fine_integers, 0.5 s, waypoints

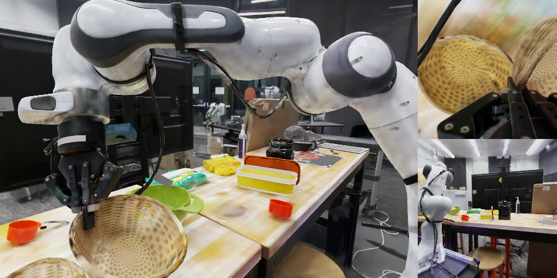R 360 564 161, -39 10 -92, -62 -77 18, 4. Camera -24 605 361, 78 -59 -18, -60 -80 1
36042,56392,16141,28438,-10578,-6258,395

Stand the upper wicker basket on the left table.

34761,50900,10835,29098,-5711,-5625,0
